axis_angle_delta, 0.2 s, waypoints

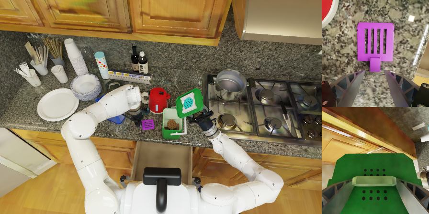R 479 -146 265, 47 63 62, 2 69 -72, 64. L 485 142 34, 2 -8 -100, -98 -19 0, 35. Camera -104 6 1113, 55 1 -83, 3 -100 1

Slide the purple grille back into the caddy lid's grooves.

right position: 0.0 0.0 0.0; rotation: -0.63 0.68 0.37 0.2; gripper: 2.4
left position: 0.0 -0.2 -0.9; rotation: -0.69 -0.44 0.57 0.1; gripper: 3.4
